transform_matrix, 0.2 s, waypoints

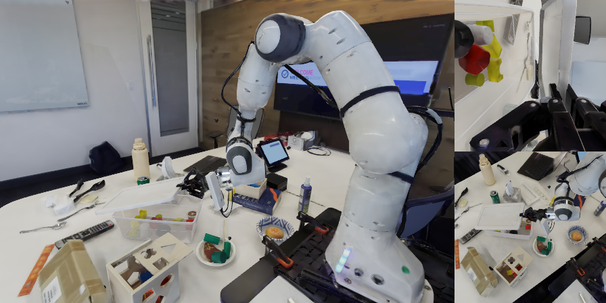R 610 139 212, 71 63 -30, 25 18 95, 10. Camera -98 560 650, 68 -65 -33, -68 -73 3
matrix: -0.657 0.246 0.713 0.610 0.754 0.181 0.632 0.139 0.026 0.952 -0.304 0.212; gripper: 0.010

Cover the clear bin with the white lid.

matrix: -0.658 0.204 0.725 0.596 0.753 0.176 0.634 0.123 0.002 0.963 -0.270 0.239; gripper: 0.000
